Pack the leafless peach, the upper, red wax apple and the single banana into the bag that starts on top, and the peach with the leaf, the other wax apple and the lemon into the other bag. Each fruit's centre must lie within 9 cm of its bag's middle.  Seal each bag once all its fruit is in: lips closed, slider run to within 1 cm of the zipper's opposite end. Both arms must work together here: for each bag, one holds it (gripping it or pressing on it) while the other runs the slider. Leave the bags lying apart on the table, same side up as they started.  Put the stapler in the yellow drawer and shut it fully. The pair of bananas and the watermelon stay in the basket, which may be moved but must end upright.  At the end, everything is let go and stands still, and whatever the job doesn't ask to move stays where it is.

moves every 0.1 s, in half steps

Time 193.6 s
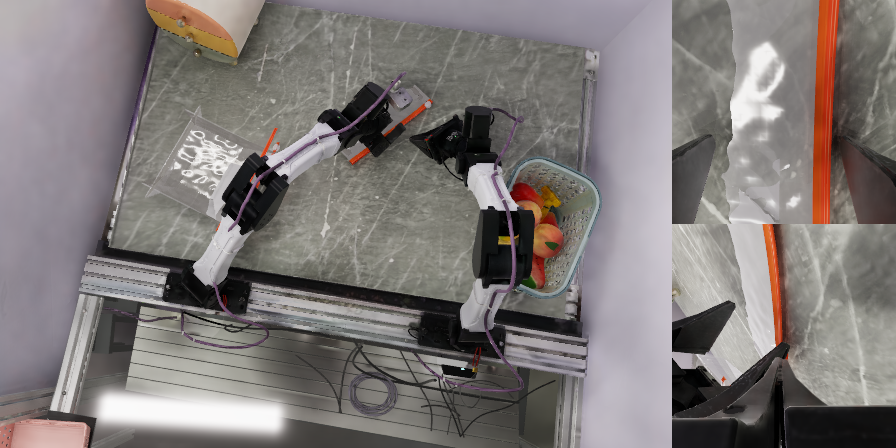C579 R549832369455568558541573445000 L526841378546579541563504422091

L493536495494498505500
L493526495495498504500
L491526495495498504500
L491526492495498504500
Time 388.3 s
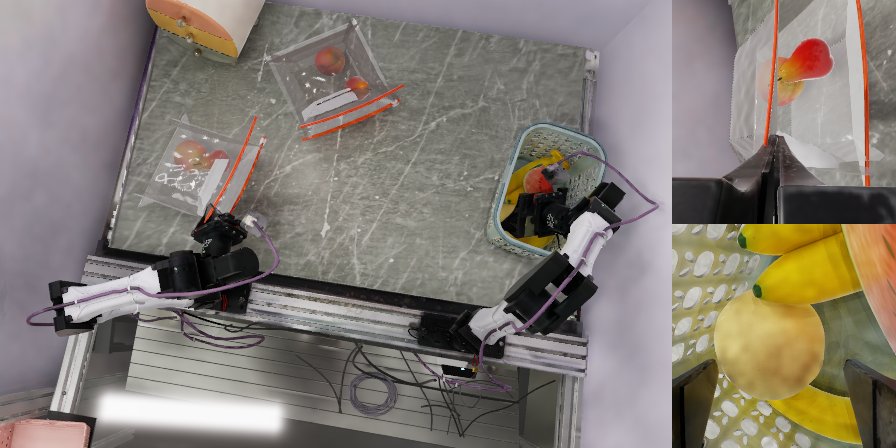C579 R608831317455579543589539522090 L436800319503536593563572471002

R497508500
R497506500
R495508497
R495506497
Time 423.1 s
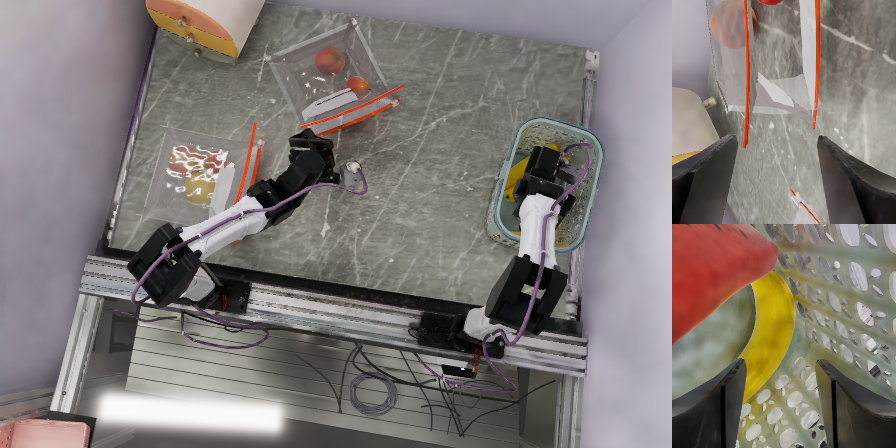C579 R623828313556583498566454440051 L490811359539552576519576438060

R499494498499502493500 L526428528520506481500
R499494498499502496500 L522436526517504483500
R500496497 L514452517513502487500
R500496497 L509468508509500492500
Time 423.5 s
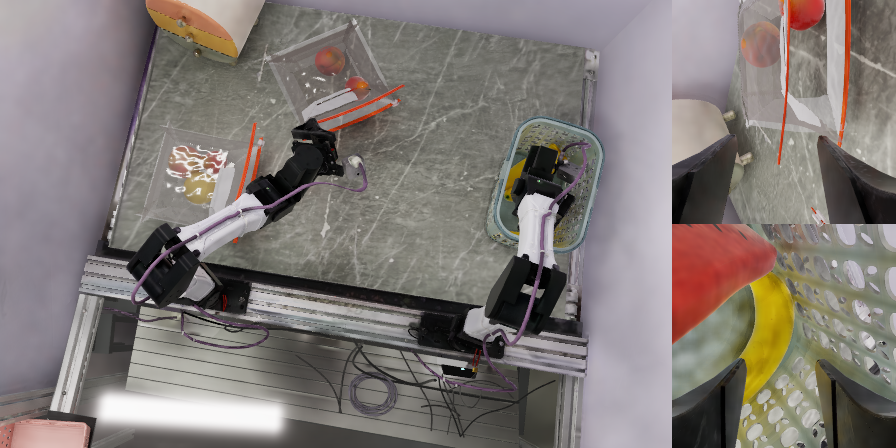C579 R622827313558582498565453440051 L493804362544544578522579443060

R500498497 L503484503505500496500
hold
L497504497
L497506497
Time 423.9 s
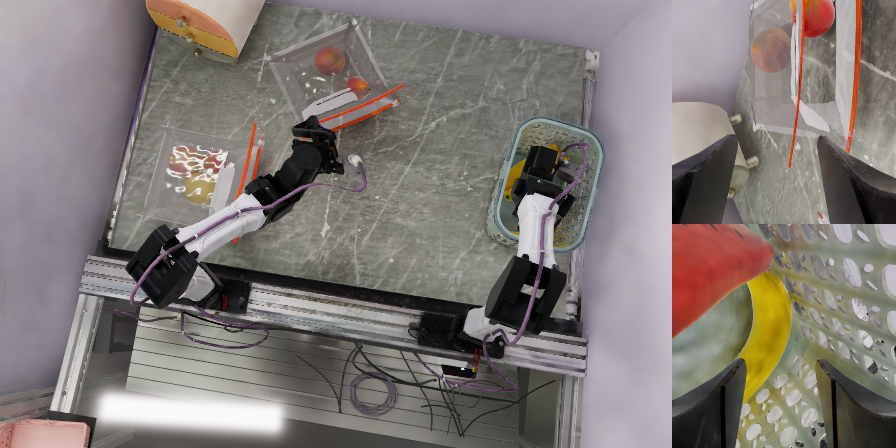C579 R623827313558581498564452440051 L493802363545542579523580444060

L497506497
L497506497
L497506497
L497506497
L497506497
L497506497
L497506497
R500512500498500501500 L499506498
R502526496497502503500 L499506498
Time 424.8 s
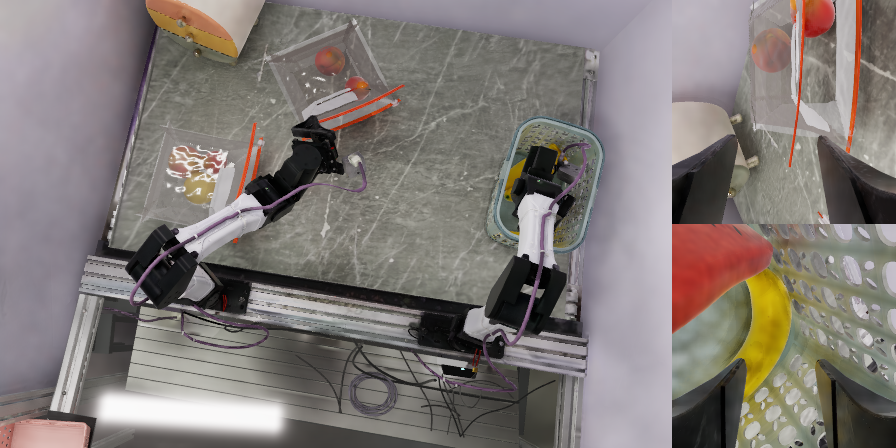C579 R622827313558582497564452440051 L493802363545542579523580444060

R502536493497502505500 L499506498
R502542493497504505500 L499506498
R504538492497504505500 L499504498
R504538492499504506500
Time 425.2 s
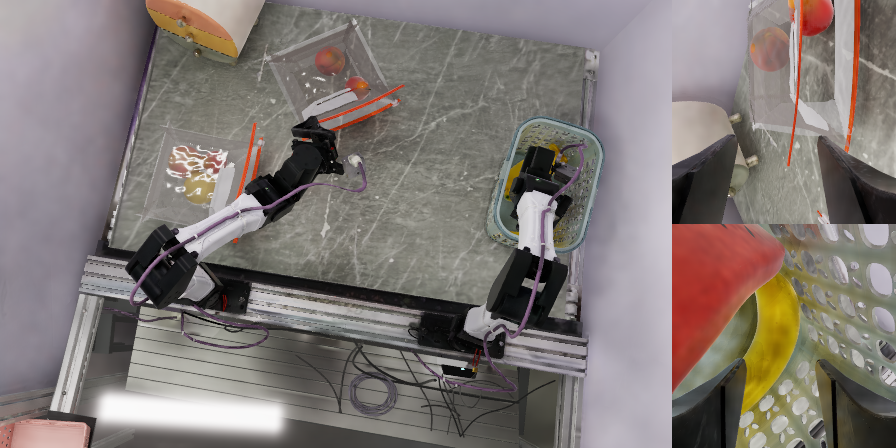C579 R622831313557582495565451442051 L493802362545543579523580444060

R504534492
R501534489
R500536487
R500538484497502505500
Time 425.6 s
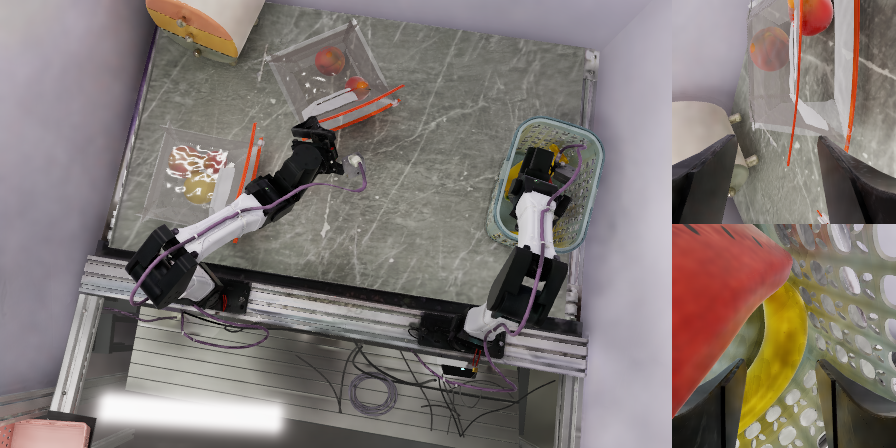C579 R623833314558582497564452440051 L493802362545543579523580444060

R499540480495502507500
R498538478494502508500
R497534474492502506500
R496532473491502508500
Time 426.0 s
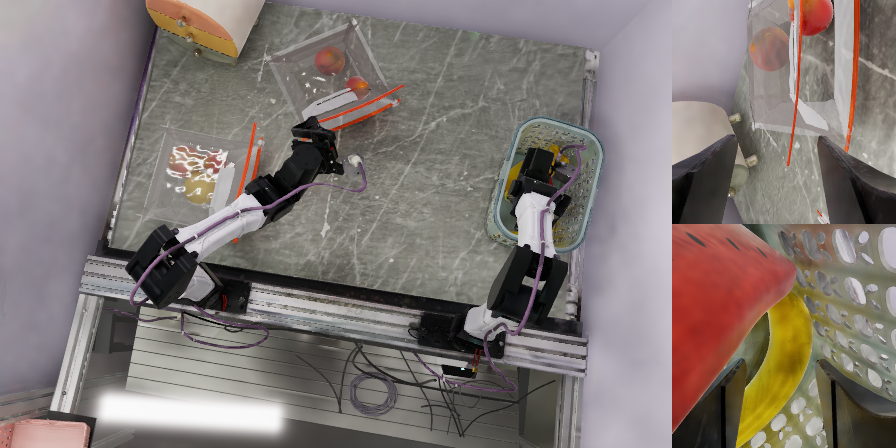C579 R623834315559581499564453439051 L493802362545543579523580444060

R494532471489502509500
R494532471489502509500
R494532471489502509500
R494530471489502509500
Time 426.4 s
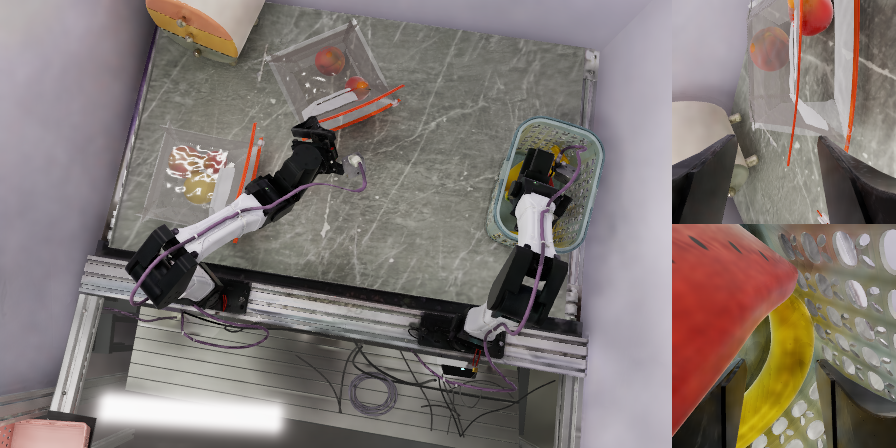C579 R624834315559581499563453438050 L493802362545543579523579444060

R493526472489500509500
R491526474489500509500
R490526472488500510500
R490524472486500509500
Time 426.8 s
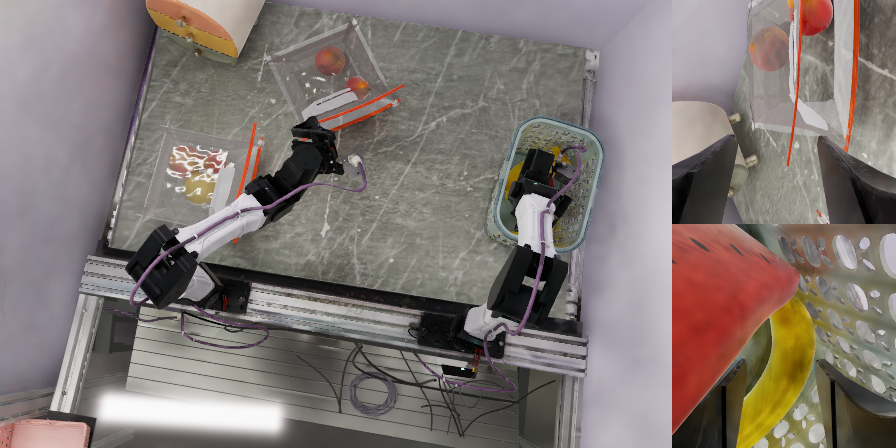C579 R624835315559581500563454438050 L493802362545543579523579444060

R490524472486500509500
R490524472488500510500
R490524472486500509500
R490524472486500509500
R490524472486500509500
R490524472488500510500
R494522471489500506500
R498522473491500502500
R501520473493500498500
R506518472493500495500
R508516472494502492500
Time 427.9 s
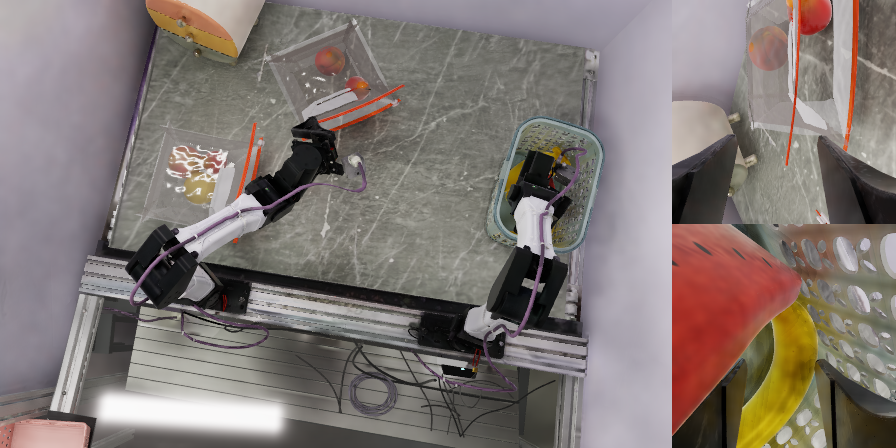C579 R624836316560580503562455436050 L493802362545543579523579444060

R513514471492502491500
R510512468491502492500
R506510467488502494500
R504508463485500497500
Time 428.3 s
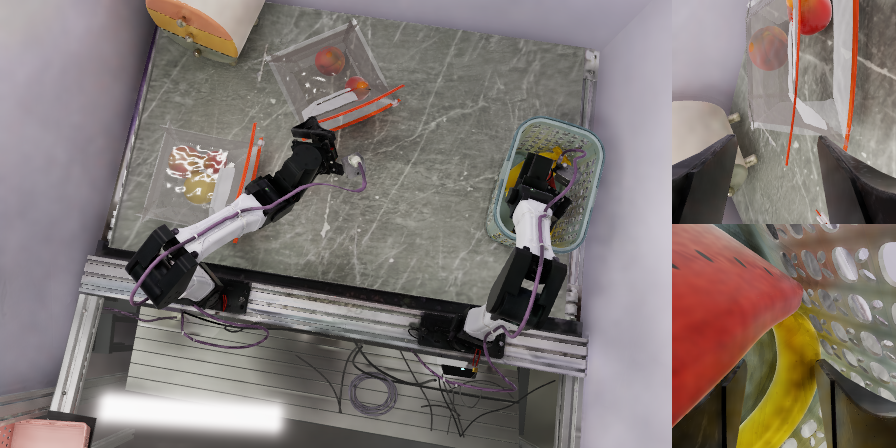C579 R625836317563578505561455434050 L493802362545543579523579444060

R504508463483500498500
R502508462483500498500
R502508462483500498500
R501506463484500500500
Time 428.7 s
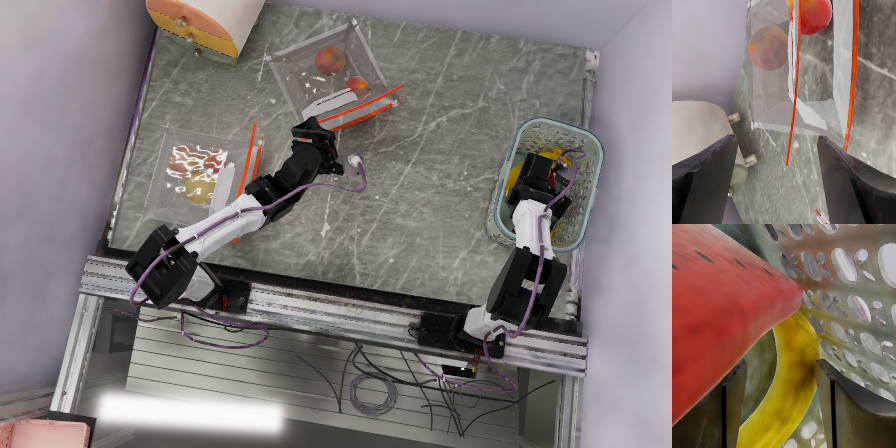C579 R626836317563577505560455434050 L493802362545543579523579444060

R501508463484500500500
R501506463484500500500
R501506463484500500500
R501506463483500501500
R501506463483500501500
R501506463483500501500
R501506463483500501491
R501506463484500500491
R501506463484500500482
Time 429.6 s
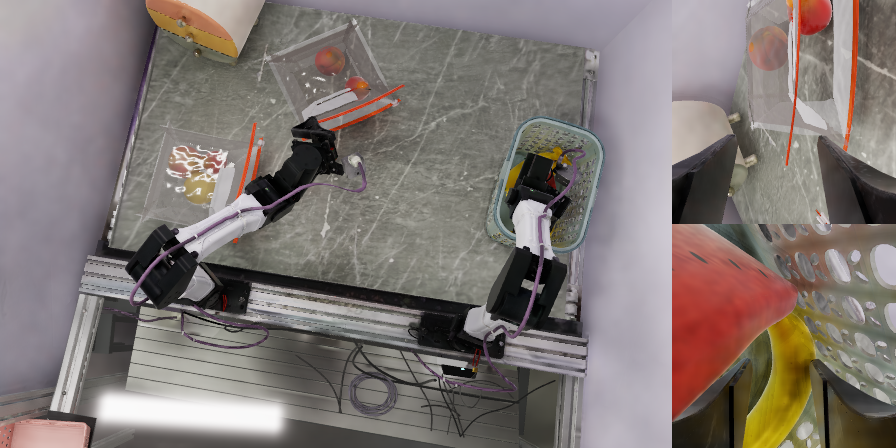C579 R626836316564576504560453435041 L493802362545543579523579444060

R496508467487500503482
R495510468485500504482
R491514474488500507482
R488516476489500509484
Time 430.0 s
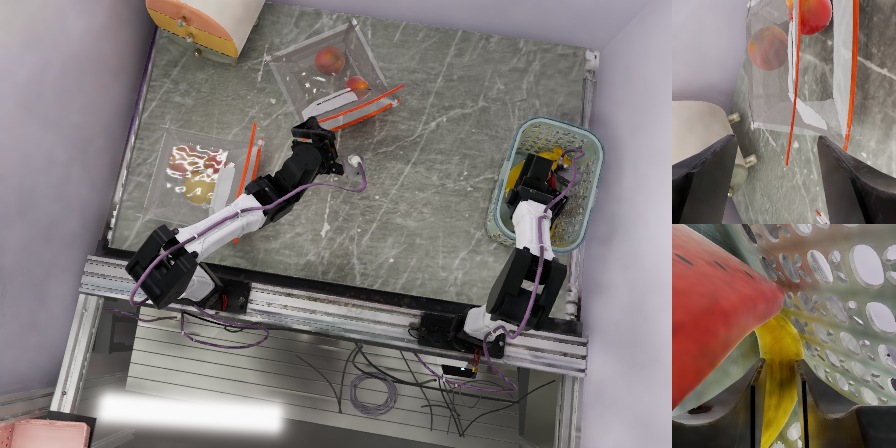C579 R627835315567574503558450435021 L493802362545543579523579444060

R488516476490500510485
R488516476490500510487
R485518476490500510490
R485520476489500512493
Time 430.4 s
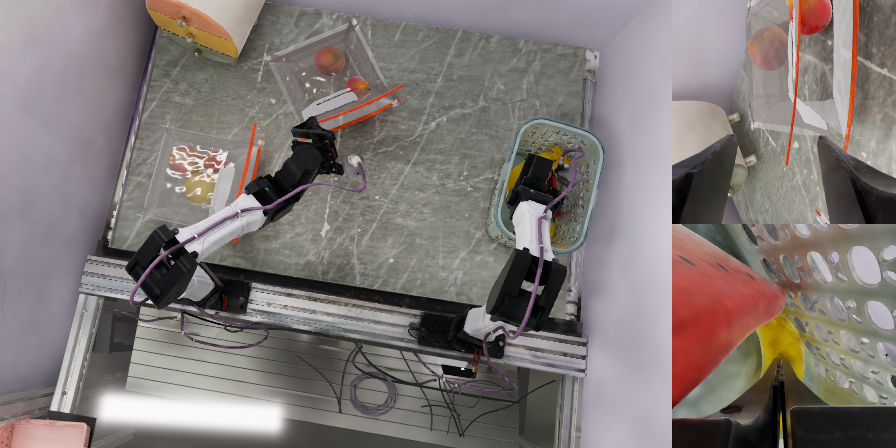C579 R628835315567574503558450435001 L493802362545543579523579444060

R485520476489500512500
R485520476489500512500
R487520477489500512500
R487518477490500510500
R487518477490500510500
R487518477490500510500
R487518477490500510500
R487518477490500510500
R487518477490500510500
R485518479490498510500
R487518477490500510500
R487518477490500510500
R487518477490500510500
R485518479490500510500
R485518479490500510500
R487518477490500510500
R487518477490500510500
R485500481491500508500
R483484483492500506500
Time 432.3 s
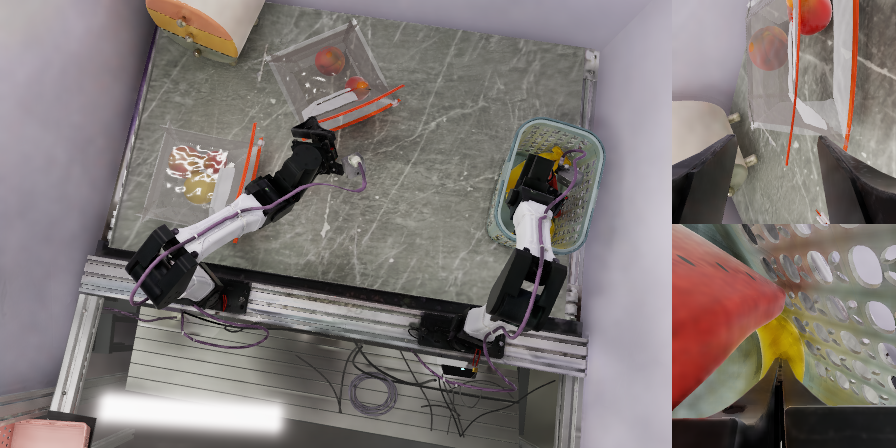C579 R628835315567574503558451435000 L493802362545543579523579444060

R481468487494500505500
R481450490
R482436500501500502500
R487422513509500498500
